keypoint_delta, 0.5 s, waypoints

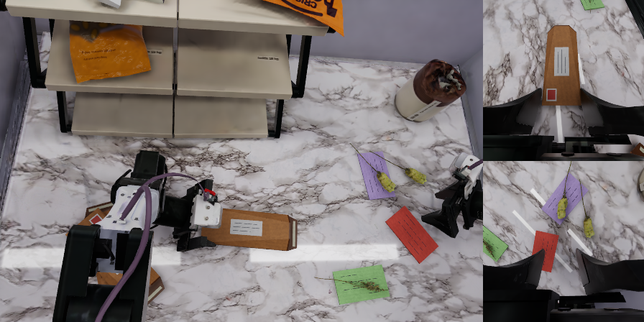R 554 788 223, -54 73 42, 63 3 77, 68. L 66 840 173, 91 40 -6, -7 0 -100, 80. Camera 858, 14 92 35, 99 -15 0

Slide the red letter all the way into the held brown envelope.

R500508408481469548528464546 L501498505500506515498502489
